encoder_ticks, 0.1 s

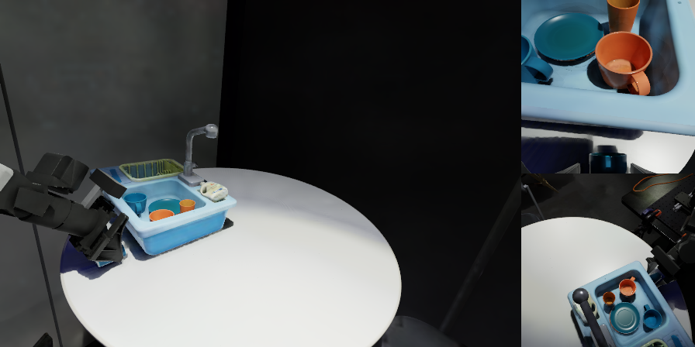R joints 21 111 62 3 21 21, 443 124 21, 74 -9 -67, -13 -99 -1, 54. Camera 193 -361 431, 82 44 -36, 52 -85 13
2291,3308,2755,2082,2284,2282,54

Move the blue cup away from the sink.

2290,3308,2755,2082,2283,2282,52
